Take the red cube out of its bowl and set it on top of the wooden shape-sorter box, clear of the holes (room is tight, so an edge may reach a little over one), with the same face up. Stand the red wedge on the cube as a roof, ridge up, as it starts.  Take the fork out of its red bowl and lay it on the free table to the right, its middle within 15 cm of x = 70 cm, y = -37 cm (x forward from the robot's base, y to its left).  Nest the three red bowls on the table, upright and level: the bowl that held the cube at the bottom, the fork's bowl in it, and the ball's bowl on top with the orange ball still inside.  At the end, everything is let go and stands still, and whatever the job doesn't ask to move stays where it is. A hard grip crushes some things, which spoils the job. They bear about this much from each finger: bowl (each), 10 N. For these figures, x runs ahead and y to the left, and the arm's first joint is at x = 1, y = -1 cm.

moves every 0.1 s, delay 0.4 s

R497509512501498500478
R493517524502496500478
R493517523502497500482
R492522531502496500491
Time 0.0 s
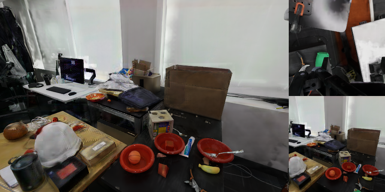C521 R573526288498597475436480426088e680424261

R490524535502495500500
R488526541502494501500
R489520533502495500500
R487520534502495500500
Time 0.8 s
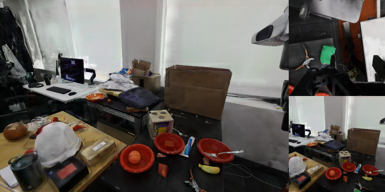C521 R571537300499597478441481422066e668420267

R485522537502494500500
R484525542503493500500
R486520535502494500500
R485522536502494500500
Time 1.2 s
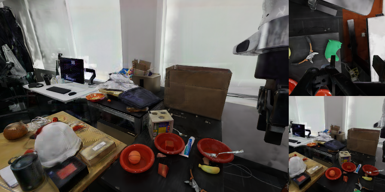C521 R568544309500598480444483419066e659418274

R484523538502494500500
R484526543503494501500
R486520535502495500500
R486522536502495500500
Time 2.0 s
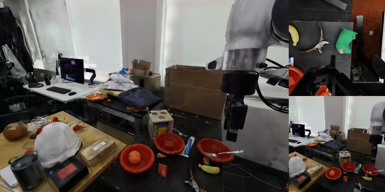C521 R563557327501599483452486413066e641420288

R486524540503494500500
R484527544504493501500
R486522536503495500500
R486523537503495500500
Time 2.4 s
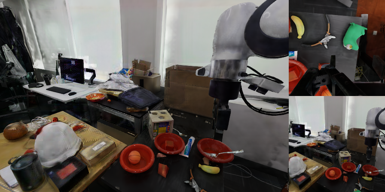C521 R560564336501599485457487411066e634422295

R485525539503494501500
R484527544503493501500
R487522536503494501500
R487523538503494500500
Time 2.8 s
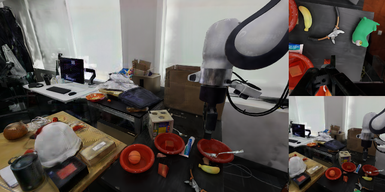C521 R558570345501599488461489409066e627426303

R485525540503494501500
R484527544503493501500
R487522537503495501500
R487524539503494500500
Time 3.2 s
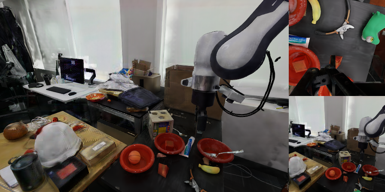C521 R555577354501599490466491407066e621432309

R486525540504494501500
R484526545504493501500
R486521537503495501500
R486523539503494501500
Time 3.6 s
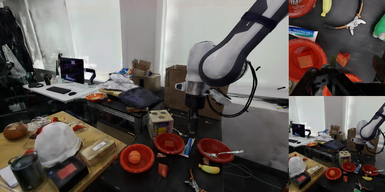C521 R553584363501600491470492405066e616437316

R485524541504494501500
R484527546504493501500
R487522538503494500500
R486523540503494501500
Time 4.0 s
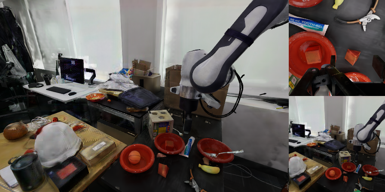C521 R550590372501600493475494403066e612444322

R486524541503494500500
R486523542504494500500
R488521538503494500500
R489519533503495500500
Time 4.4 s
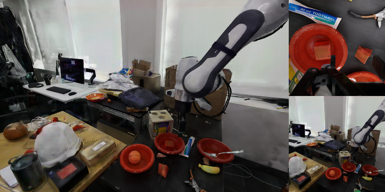C521 R547597382501600496479496402066e609452327

R490515529502495500500
R491512526502496500500
R493510523501496499500
R494508519501497499500
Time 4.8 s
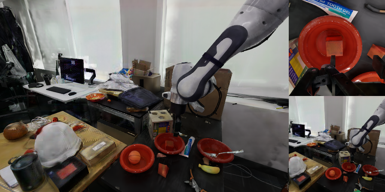C521 R544603391500600498484499401066e606460331

R495506517501497499500
R496505516501497499500
R497505516501497499500
R497505516501497499500
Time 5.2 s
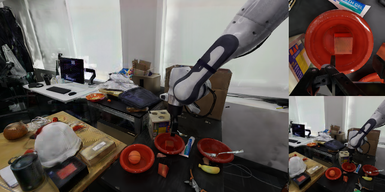C521 R542607396499600500486500401066e605465334

R498504513
R499502511
R500500508
R500499507
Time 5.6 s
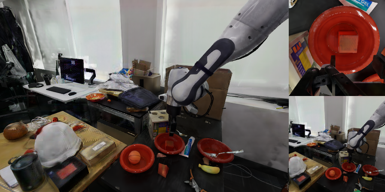C521 R541609399499600501488501401066e604468335

R500499507
R501499506
R500499506
R500500504
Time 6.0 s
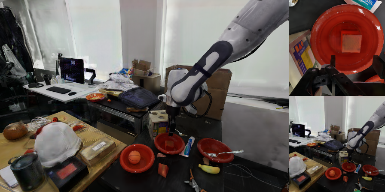C521 R541610400499600501488501401066e604470336

R500500502
hold
hold
hold
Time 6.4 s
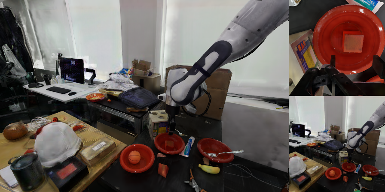C521 R541609402500600501489501401066e604470336

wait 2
R501511496500501500500
R502522492500503500500
R502535490500503500500
R500540491501504501500
R497539494501504501500
R495532497502504501500
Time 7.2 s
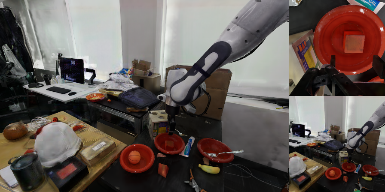C521 R541610402500600501490501401066e604471337

R493525500502504502500
R493520503502503502500
R494516504502503502500
R494514504502503502500
